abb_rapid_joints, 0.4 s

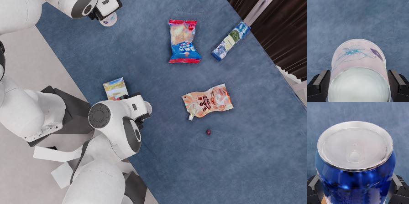R joints 31 -4 13 -160 -39 161 47, 294 18 106, 26 -7 -96, -22 -98 1, 61. L joints 11 -1 10 -147 0 146 65, 420 405 140, 0 0 -100, -100 0 0, 60. Camera 307 -93 1214, 5 10 -99, 81 -58 -1
T_ROB_R: MoveAbsJ [30.5,-4.4,12.7,-160.4,-39.0,160.7,47.3], vmax, fine, tool0;
T_ROB_R: g_MoveTo 61.2;
T_ROB_L: MoveAbsJ [10.7,-0.7,9.7,-147.0,0.2,146.0,65.3], vmax, fine, tool0;
T_ROB_L: g_MoveTo 59.8;

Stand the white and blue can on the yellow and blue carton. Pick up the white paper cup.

T_ROB_R: MoveAbsJ [29.4,-3.1,19.5,-157.9,-77.2,158.1,77.9], vmax, fine, tool0;
T_ROB_L: g_MoveTo 59.9;
